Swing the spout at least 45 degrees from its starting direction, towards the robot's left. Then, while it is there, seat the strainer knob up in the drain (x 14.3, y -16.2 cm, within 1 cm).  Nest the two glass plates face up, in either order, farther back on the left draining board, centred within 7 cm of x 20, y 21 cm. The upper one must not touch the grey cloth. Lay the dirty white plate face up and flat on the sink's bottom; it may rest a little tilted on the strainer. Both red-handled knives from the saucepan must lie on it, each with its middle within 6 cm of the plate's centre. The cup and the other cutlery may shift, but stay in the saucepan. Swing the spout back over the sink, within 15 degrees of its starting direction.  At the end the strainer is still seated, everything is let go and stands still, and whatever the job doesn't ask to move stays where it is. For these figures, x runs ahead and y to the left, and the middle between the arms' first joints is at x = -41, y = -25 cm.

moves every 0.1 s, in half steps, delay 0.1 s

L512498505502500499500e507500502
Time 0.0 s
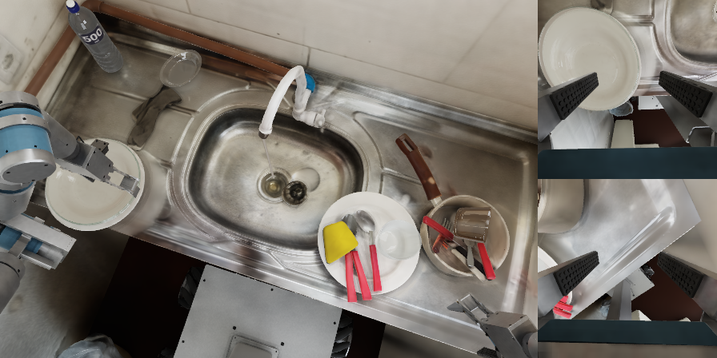C575 R605717226500600501550501414093e563687205 L418705298498600496595500468093e381674271

R504498501 L540490521510502497500e528496508
R504498501 L583480540519504494500e554492513
L622466551529506491500e578486516
L651446557536508487500e596478515
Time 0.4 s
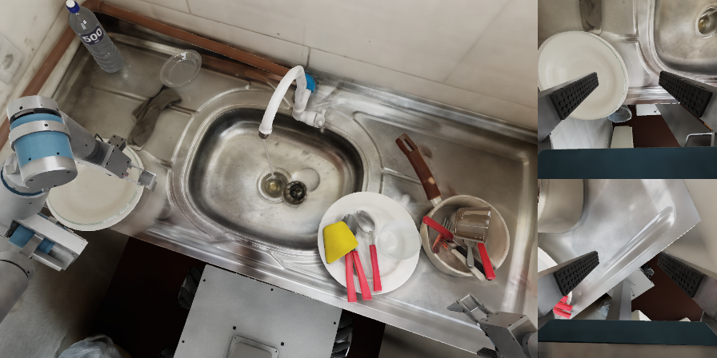C575 R605717226500600501550501414093e563687205 L431703304502600506594500466093e391673273

L669424556539510484500e608470511
L679404546545512482500e612462506
L677386532547512482500e608458499
L662376518544512480500e600454493
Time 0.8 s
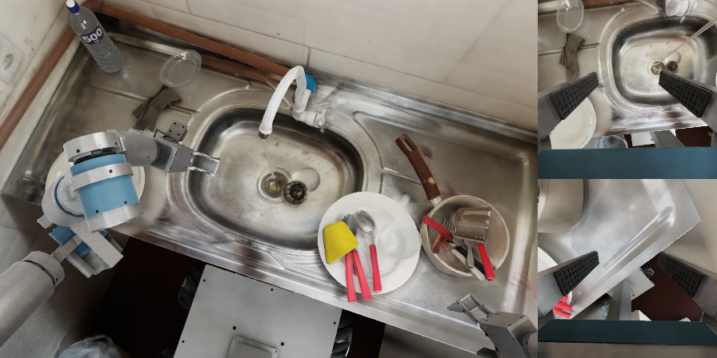C575 R605717226500600501550501414093e563687205 L469686314515593535591500460093e413667275

L639380504538510480500e584458489
L605402495529508485500e562466490
L560440497519506492500e536478493
L519476501508502498500e510492499
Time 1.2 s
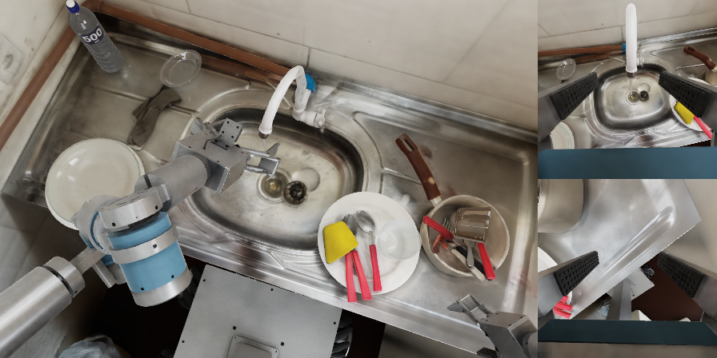C575 R605717226500600501550501414093e563687205 L496664315530579554588499453093e430659273

L499494502
L496498501
L496498501
L497498503
L495498504
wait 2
L504508507502500499479
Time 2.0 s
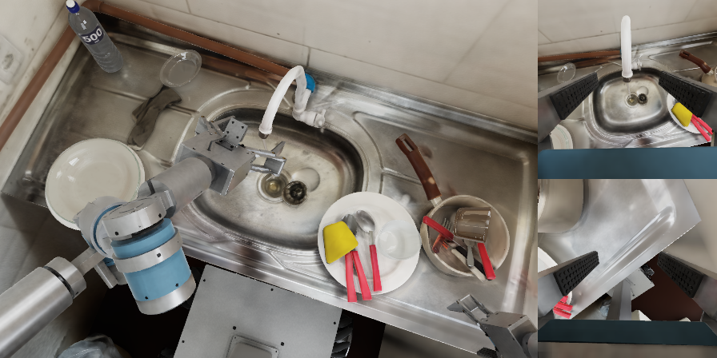C575 R605717226500600501550501414093e563687205 L497663315530577556588499453093e431658273

L508518514500500500479
L507520517500500500487
L508518514e472494517
L509520516500498500479e470490519
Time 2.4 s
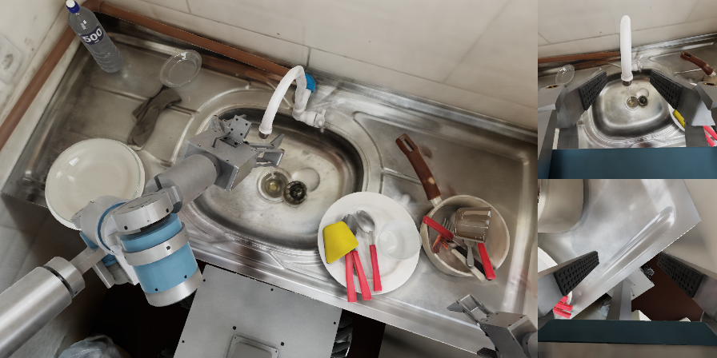C575 R605717226500600501550501414093e563687205 L499665317531577556588499453070e429659273

L507520517501498502479
L507520517500500500487
L507518517
L499518517500504500485
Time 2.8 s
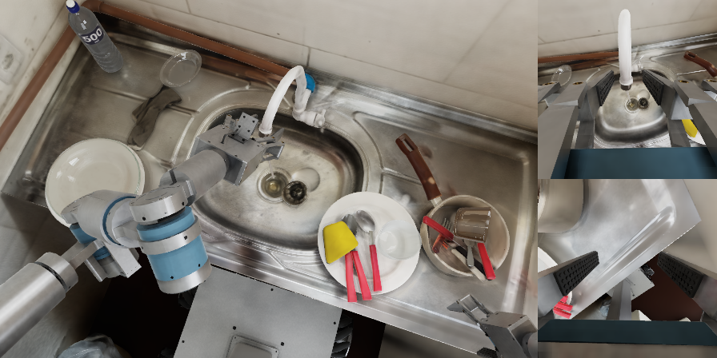C575 R605717226500600501550501414093e563687205 L501669320530577557588499453048e425659275

L493516519500508500485e462502513
L492518521500510500491e458500515
L494512516501508502500
L489504512500510500500
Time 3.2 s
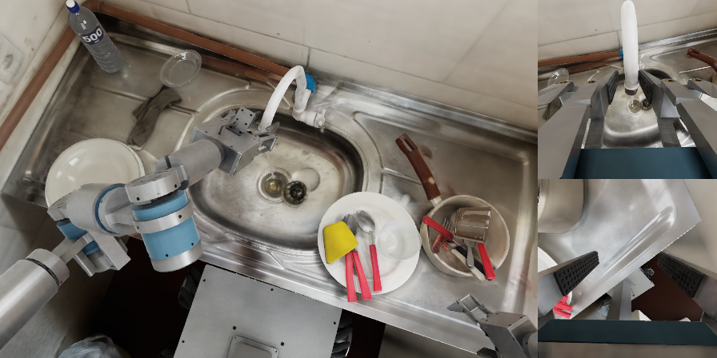C575 R605717226500600501550501414093e563687205 L500673325533577555586500448033e418661277

L479500515500516500500
L476502518500518500500
L480502516500516500500
L480504518498516501500
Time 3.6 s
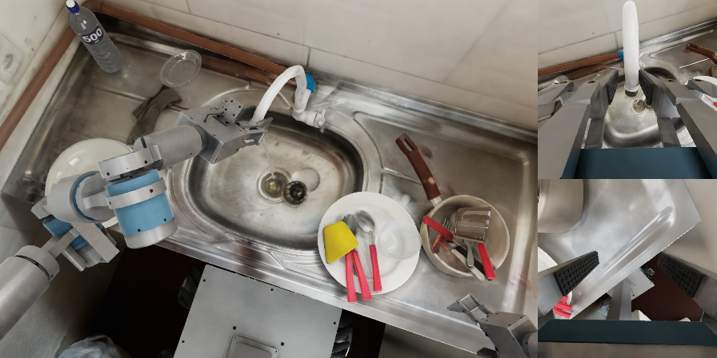C575 R605717226500600501550501414093e563687205 L497673328539577551579500438033e410662278

L481502520500518500500
L479500521500516500500
L482502518500514500500
L485502519499516498500
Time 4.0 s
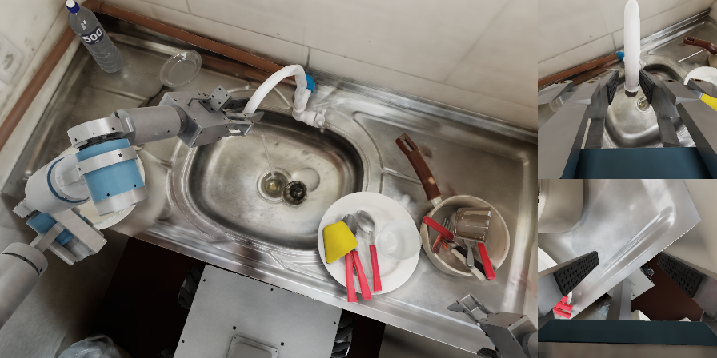C575 R605717226500600501550501414093e563687205 L493674332546577545570500428033e402662279

L484502522499518498500
L484502524500518500500
L485500521498516501500
L487500521498514501500
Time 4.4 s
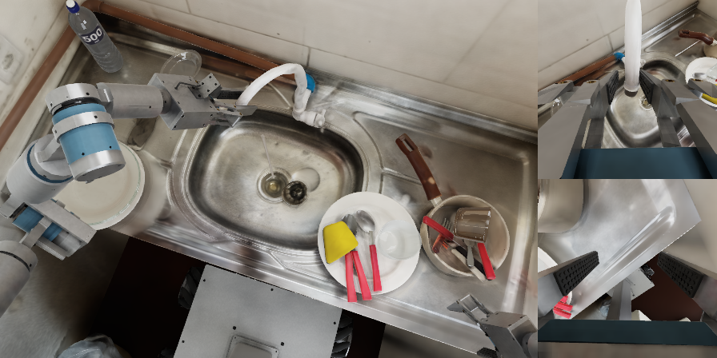C575 R605717226500600501550501414093e563687205 L490675336552577537559500419033e396662280

L489500524500516500500
L489500524500518500500
L489500524499516498500
L490498524499516498500
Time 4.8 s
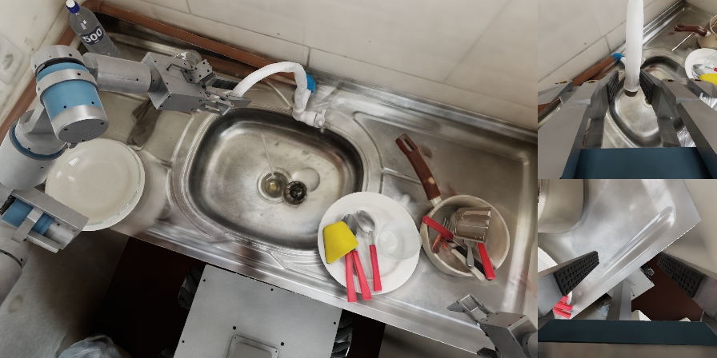C575 R605717226500600501550501414093e563687205 L488675341556577530547499412033e392659281

L493500525500516500500
L494500527500516500500
L493498525500516500500
L485488521500516500509
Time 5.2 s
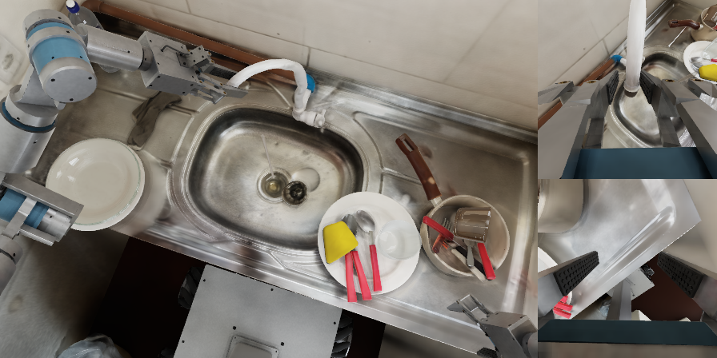C575 R605717226500600501550501414093e563687205 L486676346560577522535499406033e391654282

L479478521500516500509
L469454495498502501513
L464436469497488503509
L477440451498480507509e511494501
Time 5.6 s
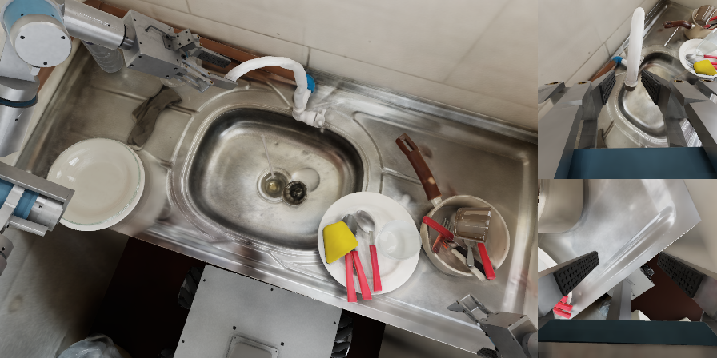C575 R605717226500600501550501414093e563687205 L481668347560577519531499405046e390648284

L489448436497472509506e530496502
L495458443498476509506
L497466457500482508500
L497484478499490504500
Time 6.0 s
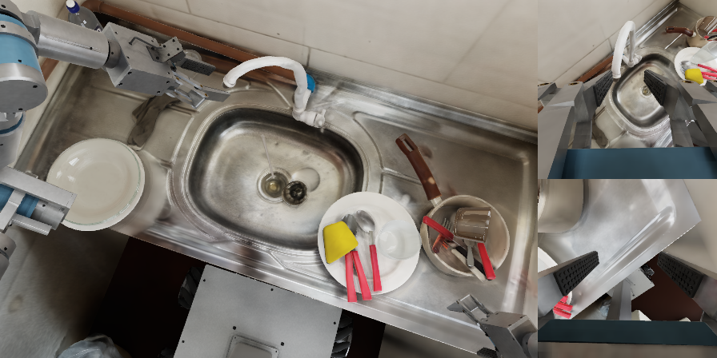C575 R605717226500600501550501414093e563687205 L478658337552581526547498412053e393646285

L499496496
hold
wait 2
L512524498497498503500e510508499
L545590489486492508500e536530493
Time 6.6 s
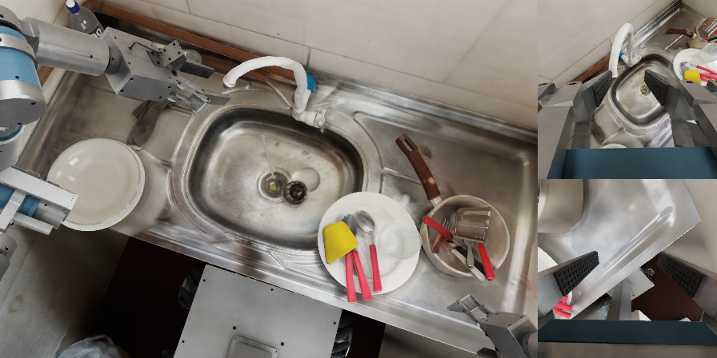C575 R605717226500600501550501414093e563687205 L479657334549582528551499414054e396645285

L582666467478486517500e568558482
L605718439476484524500e591578468
L613738412478484525500e603584452
L609724392485486525500e601582440
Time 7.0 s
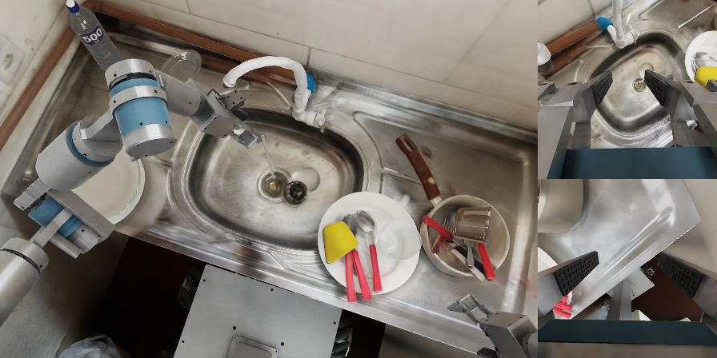C575 R605717226500600501550501414093e563687205 L493688327536591521560494420054e407655281

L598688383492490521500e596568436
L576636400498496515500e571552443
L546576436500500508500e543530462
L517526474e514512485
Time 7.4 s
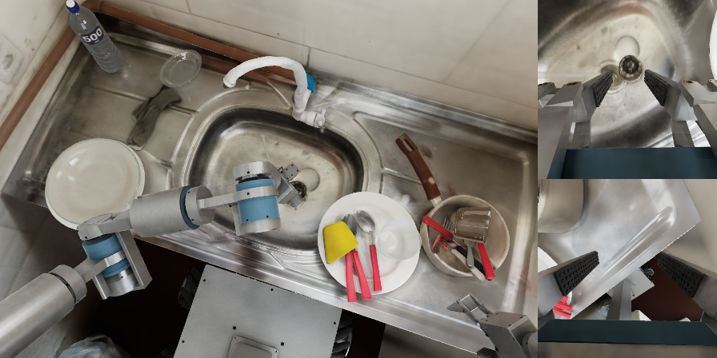C575 R605717226500600501550501414093e563687205 L514729304520597516567498426054e427670268

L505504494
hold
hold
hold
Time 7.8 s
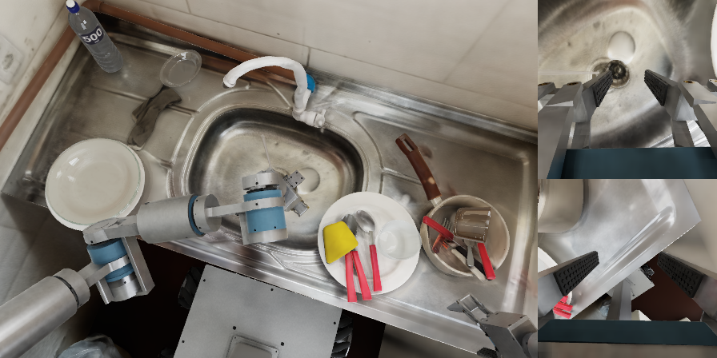C575 R605717226500600501550501414093e563687205 L516732301519597516567499426054e429671267

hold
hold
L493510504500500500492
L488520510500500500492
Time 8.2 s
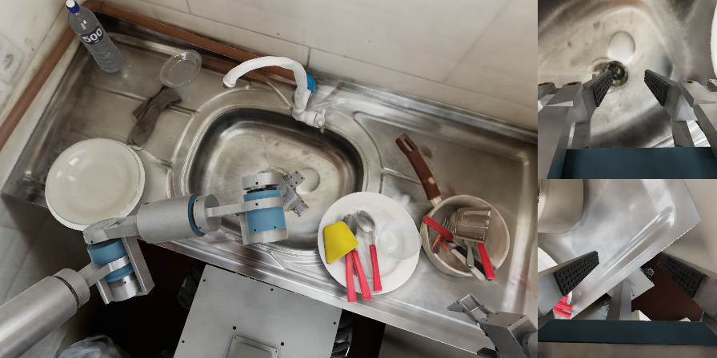C575 R605717226500600501550501414093e563687205 L516732301519597516567499426053e429671267

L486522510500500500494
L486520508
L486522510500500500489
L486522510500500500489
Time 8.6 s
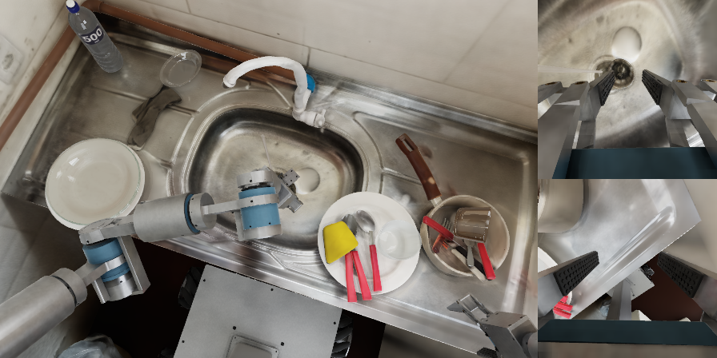C575 R605717226500600501550501414093e563687205 L513736303519597516567499426046e426673267

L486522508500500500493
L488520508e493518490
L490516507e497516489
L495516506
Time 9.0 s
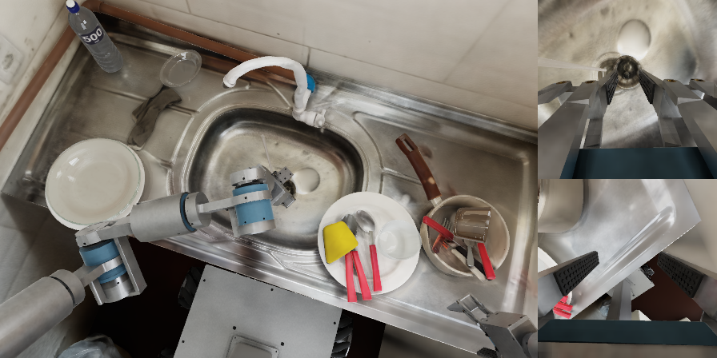C575 R605717226500600501550501414093e563687205 L510741306519597517567500426035e423676266

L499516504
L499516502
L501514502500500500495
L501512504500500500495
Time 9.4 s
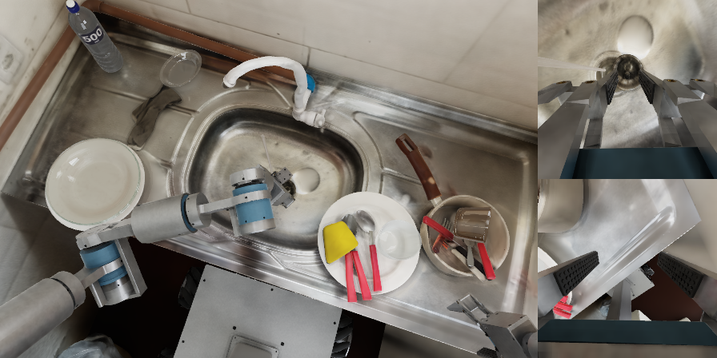C575 R605717226500600501550501414093e563687205 L510744306519597517567499426035e423677265

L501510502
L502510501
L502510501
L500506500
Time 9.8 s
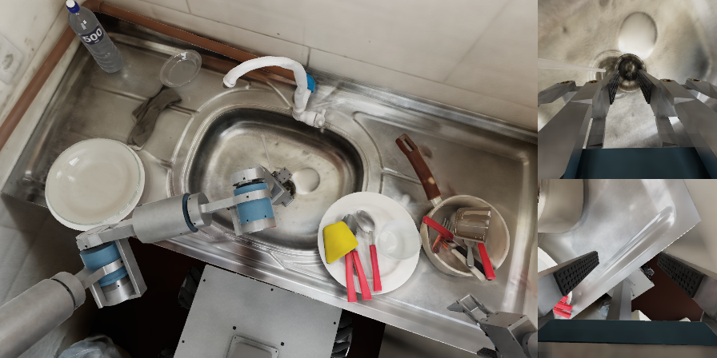C575 R605717226500600501550501414093e563687205 L510746307519597517568499426031e423678265

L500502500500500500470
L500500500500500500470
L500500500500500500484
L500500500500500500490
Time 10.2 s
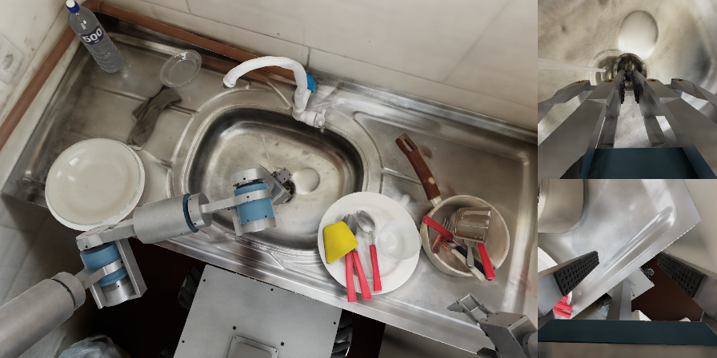C575 R605717226500600501550501414093e563687205 L510747307519597517568499426011e423678265

L500500500500500500490
L500500500500500500490
L500482500
L500464500
L500478500
L500496500
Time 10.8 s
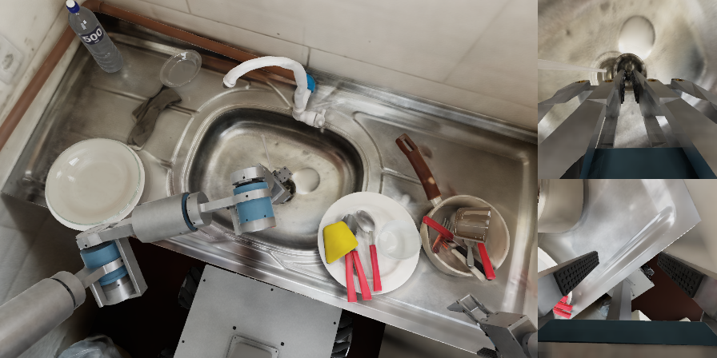C575 R605717226500600501550501414093e563687205 L510743307519597517567500426011e423677265

hold
hold
L492502509
L484504517
L480504518
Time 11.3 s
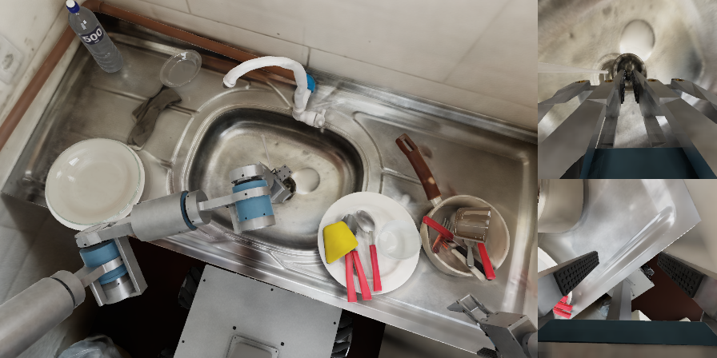C575 R605717226500600501550501414093e563687205 L510743308519597517568499426011e423677265

L482504516
L487512512
L492522507
L497520503
